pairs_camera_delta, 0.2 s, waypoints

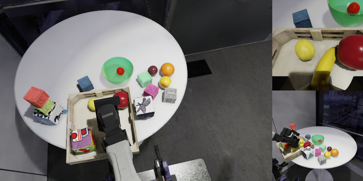R -128 130 765, -32 -30 90, 95 -18 27, 37. Camera 766, 0 -48 -88

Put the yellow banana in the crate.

position x=+0 y=-1 z=-1 rotation rx=+0.1 ry=-0.1 rz=+0.0 grip=+10
